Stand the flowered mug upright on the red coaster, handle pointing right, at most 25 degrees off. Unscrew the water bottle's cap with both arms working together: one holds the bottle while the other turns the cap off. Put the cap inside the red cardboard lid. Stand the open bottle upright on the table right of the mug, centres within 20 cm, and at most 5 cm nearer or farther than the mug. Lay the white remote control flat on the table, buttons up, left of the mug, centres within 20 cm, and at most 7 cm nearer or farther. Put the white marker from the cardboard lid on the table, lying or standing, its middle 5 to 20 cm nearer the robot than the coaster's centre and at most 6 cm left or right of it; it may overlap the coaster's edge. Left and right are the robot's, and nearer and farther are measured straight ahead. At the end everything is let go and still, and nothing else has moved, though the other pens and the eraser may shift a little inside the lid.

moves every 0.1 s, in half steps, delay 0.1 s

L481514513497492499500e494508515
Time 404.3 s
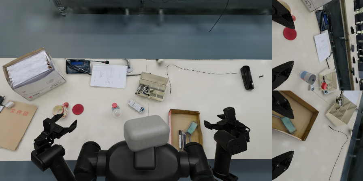C567 R622773323481583552593499536093e605750226 L399772326532556576592501461092e431755218

L433552546490474497500e480524553
L384590582482454496500e463540602
L364608597475442496500e455540634
L370598589473442501500e454526643
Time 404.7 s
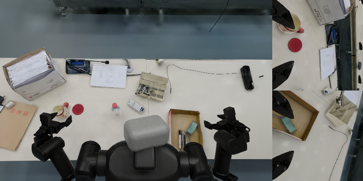C567 R622773323481583552593499536093e605750226 L376789338507567574600497493092e426760232

L391572565472452505500e461510626
L433536540482472504500e472500586
L476510523494490502500e488498538
L496502506
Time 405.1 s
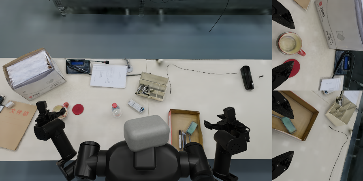C567 R622773323481583552593499536093e605750226 L361799346488576564599501517092e421762250

hold
hold
hold
L497508503
L494516502
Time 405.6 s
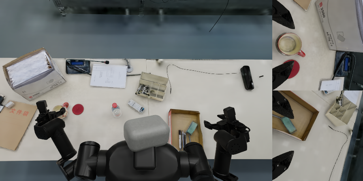C567 R622773323481583552593499536093e605750226 L360799347488576564599501517092e421762251

L496526499
L497530499
L499532498
L499530498
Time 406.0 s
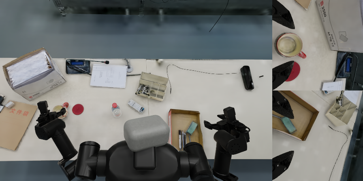C567 R622773323481583552593499536093e605750226 L360805347488576564599502516092e422763251

L499524498
L500518500
L500516500
L500512500499500498460e494498494
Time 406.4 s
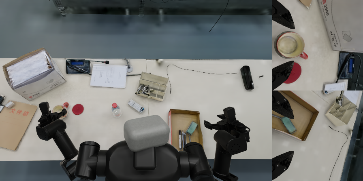C567 R622773323481583552593499536093e605750226 L360809347488576564599501516092e424763251

L499506498499500498460e491496492
L496502495498500501460
L501502497500500500460
L501502497500500500460
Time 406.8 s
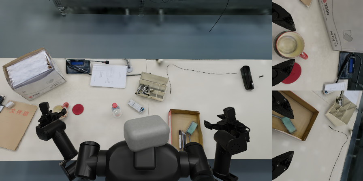C567 R622773323481583552593499536093e605750226 L360809347489576564599501516083e423763250

L499504498500500500460
L499490498
L499478498
L498468501
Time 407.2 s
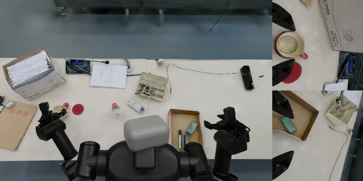C567 R622773323481583552593499536093e605750226 L360808346489577563599500517083e422763250

L498460505
L498460505
L498462505
L498474505
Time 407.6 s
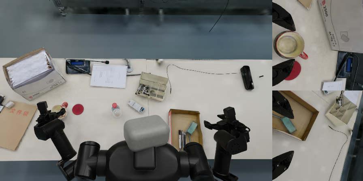C567 R622773323481583552593499536093e605750226 L360802346489577563599500517083e420762250

L498486505
L499492504
L499492504
L498492505
L498492505
L499494504
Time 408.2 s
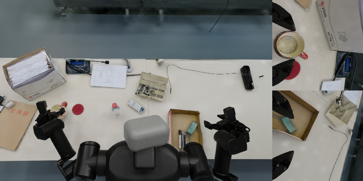C567 R622773323481583552593499536093e605750226 L360801346489576564599500517083e420762250

L499494504
L499496503
hold
hold
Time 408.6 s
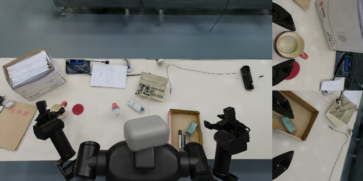C567 R622773323481583552593499536093e605750226 L360801346489576564599501516083e419761250

hold
L502498506500502500490e496498499
L508496518499514504490e482492498
L520496533500528506490e468484492
L533502541498540507490e454474488
L545506544498550507490e443464488
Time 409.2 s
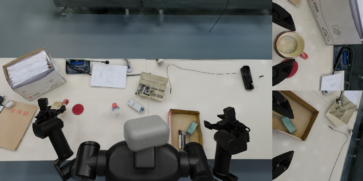C567 R622773323481583552593499536093e605750226 L364798354498575566600505498083e413758249

L555510538496556506490e434456487
L563516525495556504490e431448490
L567520511495556504490e434442491
L566524494492556501490e435438495
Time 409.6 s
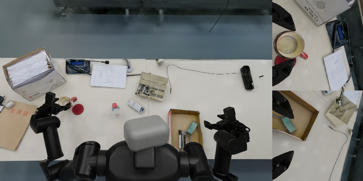C567 R622773323481583552593499536093e605750226 L378799362523575562590508457083e400748247

L559524482491552499490e439436502
L548520475492544496490e449438505
L540518469492536494490e458444506
L526514470492528496490e467452507
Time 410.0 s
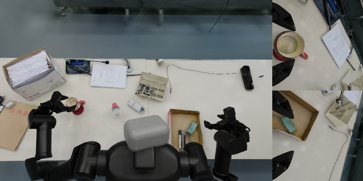C567 R622773323481583552593499536093e605750226 L391801358545576548570503429083e390737248

L516510473495520498490e476464504
L506508481497510499490e486478503
L501508489e496492499
L496506495
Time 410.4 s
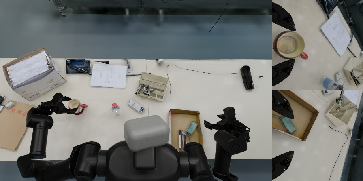C567 R622773323481583552593499536093e605750226 L393802355550576542563502422083e386731249

L497504497
L497504497
L497504497
hold
hold
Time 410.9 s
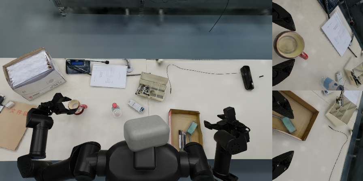C567 R622773323481583552593499536093e605750226 L393802355550576542563501423083e386731249

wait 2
L500508500
L500518500
L500524500
L500524500
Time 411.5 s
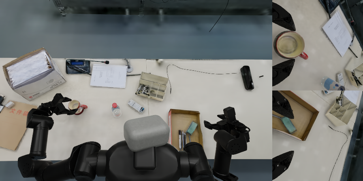C567 R622773323481583552593499536093e605750226 L393805355550576542563501423083e386732249

L501520502
L503516501
L503508501500500500514
L501502502500500500510
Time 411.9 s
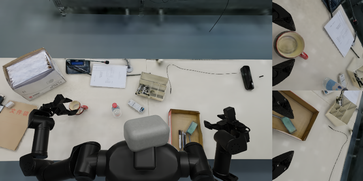C567 R622773323481583552593499536093e605750226 L393808355550576542564501423083e387733250

L500502500500500500508
L501504497498500501505
L501504497
L501504497
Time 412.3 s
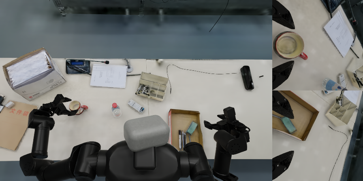C567 R622773323481583552593499536093e605750226 L393808355550576542564501423092e387733250

hold
hold
L500488500
L500476500
L498468501
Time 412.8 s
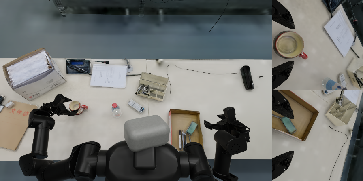C567 R622773323481583552593499536093e605750226 L393806355550576542564501423092e387732249

L497470499
L499472498
L500472500
L500470500
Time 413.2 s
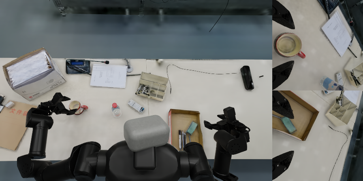C567 R622773323481583552593499536093e605750226 L393800355550576542564501423092e386730248

L500480500
L499492498
hold
hold
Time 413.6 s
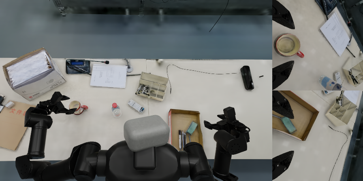C567 R622773323481583552593499536093e605750226 L393798355549576542563501423092e386730247

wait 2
L552502491504510488500e510516492
L647498473516530467500e529542475
L668494465520534461500e536550471
L589500476509516478500e522528484
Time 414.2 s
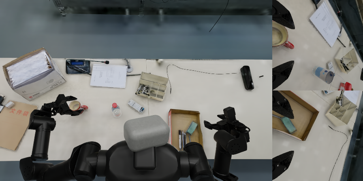C567 R622773323481583552593499536093e605750226 L415796351568562539550499413092e388734245

L520500495
hold
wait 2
L521504493502502495500e509510495
L574510477508510480500e533538485
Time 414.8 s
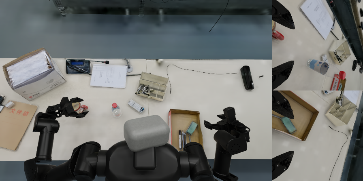C567 R622773323481583552593499536093e605750226 L418796350571559539549498413092e393739243

L637514455517518463500e561566475
L668506448522520454500e581576472
L655494453521518457500e581568478
L607488472516512471500e559544488
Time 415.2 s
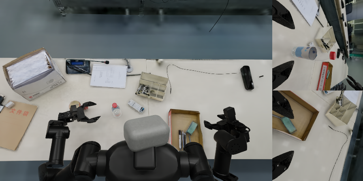C567 R622773323481583552593499536093e605750226 L448796340589531534535500407092e403748239

L545496491506504487500e526520495
L508500499
hold
hold
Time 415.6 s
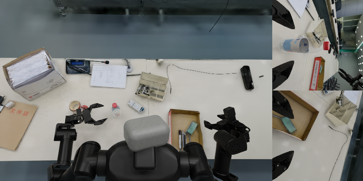C567 R622773323481583552593499536093e605750226 L454796339591525533534501406092e408753238

hold
L511504502
L523506507
L530508509
L530506509
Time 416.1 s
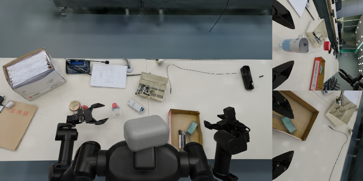C567 R622773323481583552593499536093e605750226 L457797340591525533534501406092e409754238

L528506507
L528504507
L530506509
L531506510
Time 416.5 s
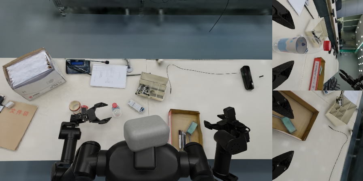C567 R622773323481583552593499536093e605750226 L462798342591525533534501406092e411755240

L530506509
L529506509
L529506509
L529506509
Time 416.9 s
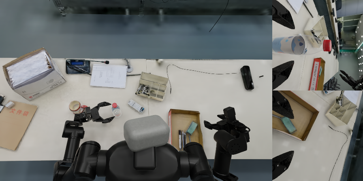C567 R622773323481583552593499536093e605750226 L468800344591525533534501406092e413757241

L529506509
L526506508
L523506507
L519506506
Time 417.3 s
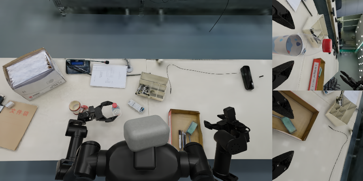C567 R622773323481583552593499536093e605750226 L473801346591525533534501406092e415758242

L511504502500500500460
L504502501500500500460
L500502500498500501460
L500502500498500501460
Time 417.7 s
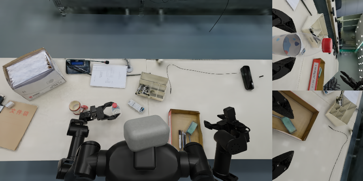C567 R622773323481583552593499536093e605750226 L474801346591525533534501406062e416759243

L502502499500500500460
L502502499500500500460
L500502500500500500460
L500490500
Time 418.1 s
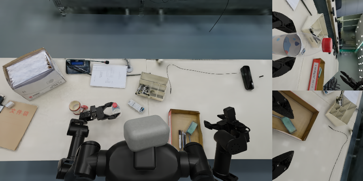C567 R622773323481583552593499536093e605750226 L474801346591525533534501406062e415758243

L500478500
L500468500
L499464503
L496466501500498500460
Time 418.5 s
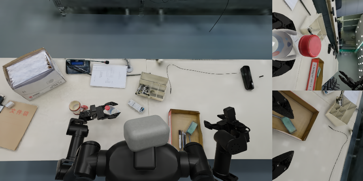C567 R622773323481583552593499536093e605750226 L474796346591525533534500406058e414758242

L497470499500500500460
L497484499501500502460
L497502497499500503460
L497508497498500501460
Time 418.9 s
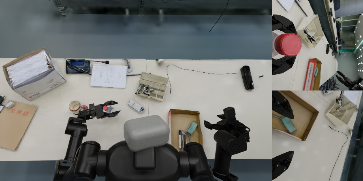C567 R622773323481583552593499536093e605750226 L474791347591524533534501406053e413757241

L497508497498500501460
L497508497498500501460
L497508497498500501460
L497508497
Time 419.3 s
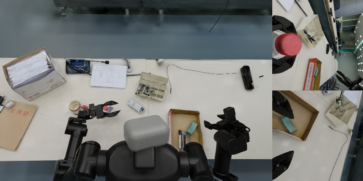C567 R622773323481583552593499536093e605750226 L474791346591524533534501406052e413757241

L497508497
L497508497
L497508497
L497508497
L497508497
L497508497
L504510501496500508490
L511514502494500513490
L515514501494500515490
L513514500496500512490
L510512499495500510490
